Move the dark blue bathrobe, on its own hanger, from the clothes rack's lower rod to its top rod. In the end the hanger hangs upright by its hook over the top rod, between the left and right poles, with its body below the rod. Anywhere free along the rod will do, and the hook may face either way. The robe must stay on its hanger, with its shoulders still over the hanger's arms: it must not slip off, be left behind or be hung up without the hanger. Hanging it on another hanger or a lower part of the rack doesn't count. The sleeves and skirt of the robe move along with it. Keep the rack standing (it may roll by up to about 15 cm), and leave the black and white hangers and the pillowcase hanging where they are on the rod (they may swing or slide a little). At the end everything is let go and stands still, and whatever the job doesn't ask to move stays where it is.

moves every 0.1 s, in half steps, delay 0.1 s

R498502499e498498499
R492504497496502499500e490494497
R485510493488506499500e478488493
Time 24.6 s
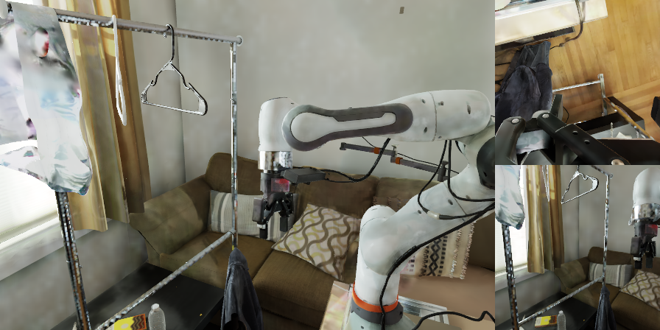C517 R516611433499597477435482426089e632546417

R470516490478512499500e461478488
R454524490471518498500e441470485
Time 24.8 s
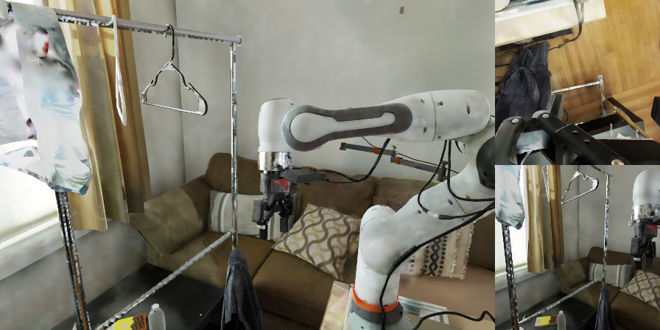C517 R516611433499597477435482426089e632546417

R440530497464524500500e421460482
R426534501459528501500e404454484
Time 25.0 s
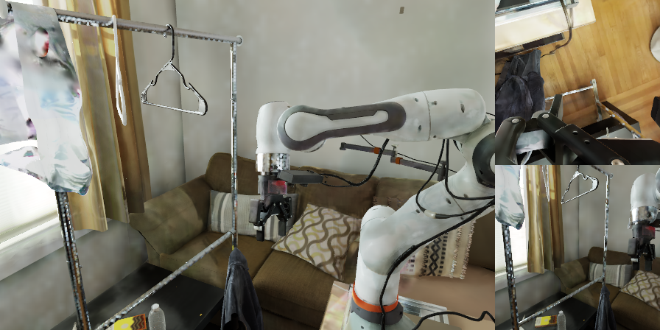C517 R513613431498595468431476432089e628544416

R413536509453534502500e389452490
R401536520448540505500e377450499
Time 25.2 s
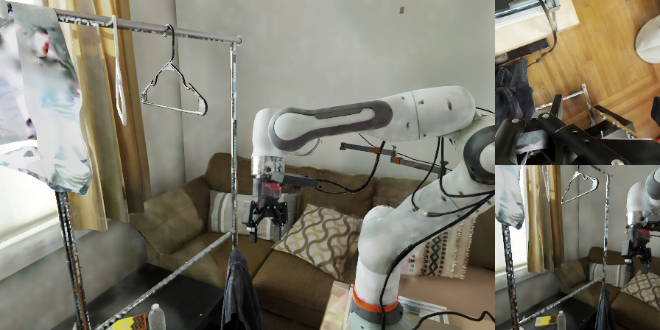C517 R509615430495591459426469440089e623541415

R391536537444546507500e369450513
R383536557443552512500e363452528
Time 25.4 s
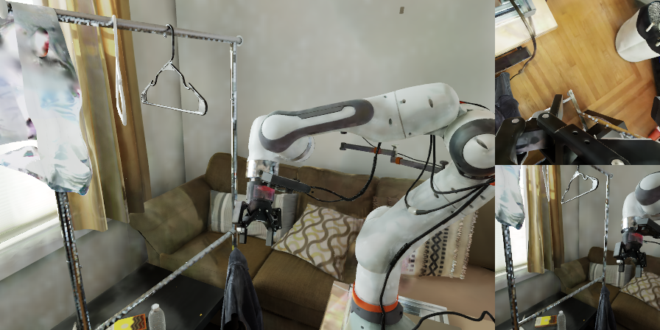C517 R504617430491587451422463449089e618539414

R378538578442560513500e359456546
R375538604441566518500e361462563
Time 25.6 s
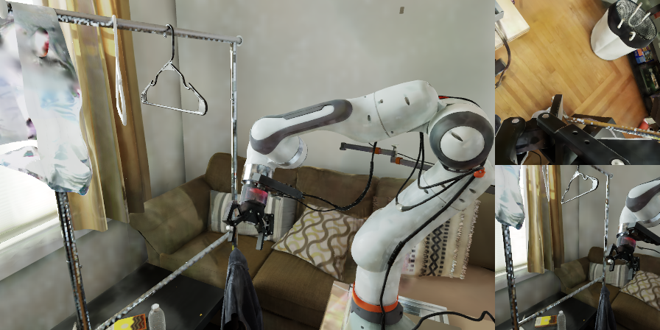C517 R496619433482578441418455465089e609536415

R380542630441574518500e365468581
R390546657443580519500e372476598
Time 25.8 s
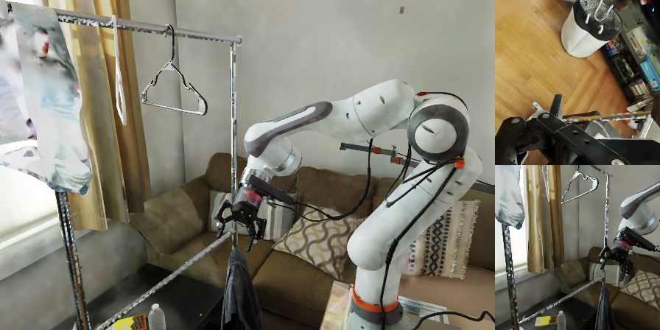C517 R486622441465565433416447493089e598532419

R405552684444586520500e384486612
R423560706447590520500e398494626
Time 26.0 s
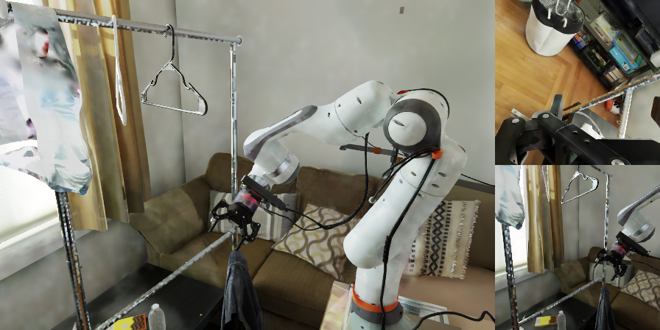C517 R478625452447553434420444519089e589531425

R445568723450594519500e414502638
R470578734453596519500e431512646
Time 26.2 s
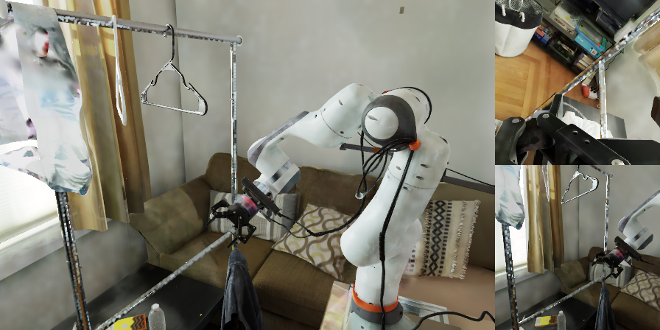C517 R473628467430542442430444545089e582530433

R497588737457596517500e448520649
R526598736459596514500e464528649
